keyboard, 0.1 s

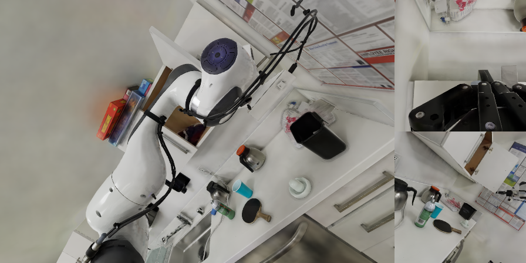R 159 147 594, 19 49 85, -98 0 22, 0. Camera 637, -13 9 99, 57 82 0

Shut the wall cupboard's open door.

> a5 w5
